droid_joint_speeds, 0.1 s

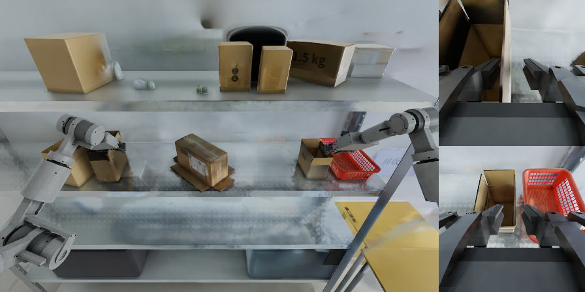R joints 139 -55 -85 -83 28 91 10, 819 -470 145, 68 0 -73, 1 -100 0, 32. L joints 37 82 -87 -76 2 88 -25, 857 458 124, 68 8 -73, 12 -99 0, 40. Torso joints 323. Base. Camera 100 1 652, 83 0 -55, 0 -100 0

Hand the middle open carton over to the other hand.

[0.00, 0.00, 0.00, 0.00, 0.00, 0.00, 0.00, 0.55, 0.00, 0.00, 0.00, 0.00, 0.00, 0.00, 0.00, 0.97, 0.000, 0.000, 0.000, 0.00]
